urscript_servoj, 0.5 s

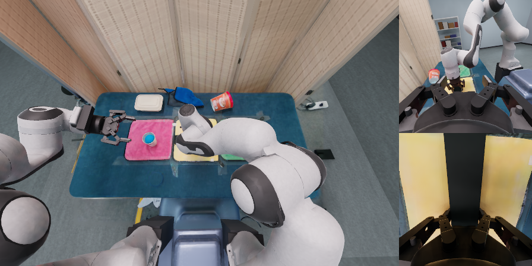R joints 4 40 25 -109 -27 143 84, 551 42 20, 0 -1 -100, -99 -11 0, 59. L joints 11 9 22 -122 -59 75 101, 461 272 325, 0 -96 -27, -99 3 -10, 85. Camera 210 -29 875, 41 3 -91, 4 -100 -1
servoj([0.0709, 0.6923, 0.4278, -1.8968, -0.4687, 2.4909, 1.4694]) # right
rq_move(79) # right
servoj([0.1867, 0.1616, 0.3858, -2.1229, -1.0286, 1.3100, 1.7626]) # left
rq_move(1) # left

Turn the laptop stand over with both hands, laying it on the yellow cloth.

servoj([0.0744, 0.6963, 0.4255, -1.8931, -0.4572, 2.4940, 1.4694]) # right
rq_move(161) # right
